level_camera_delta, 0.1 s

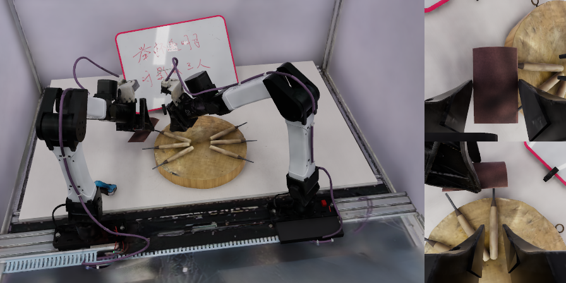R -125 932 1054, -75 56 35, 40 -3 92, 28. L -231 960 1073, 50 62 61, 87 -35 -35, 66. Camera 1041, 0 69 72, 100 0 0

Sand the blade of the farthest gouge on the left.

R500502501500501500501 L500499499500500500480
